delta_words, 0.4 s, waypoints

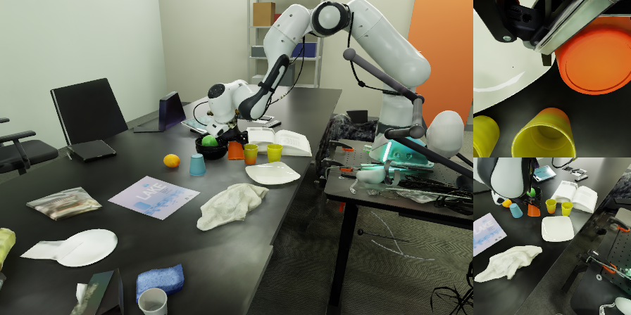R -9 495 1299, 19 84 50, -98 12 17, 65. Camera 614, 0 38 92, 100 1 0

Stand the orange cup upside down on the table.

R left 5 down 21 away 22 tipaway 22 cw 5 close 40
